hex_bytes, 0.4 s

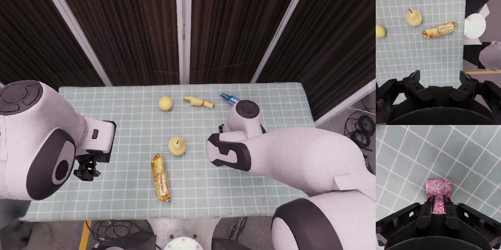R 171 876 284, -1 100 0, 53 1 -85, 20. L -246 596 152, 0 100 -2, -5 -2 -100, 85. Camera 901, 0 92 39, 100 0 0

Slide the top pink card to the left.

7987C68328077FF801C4A800800800800800800004
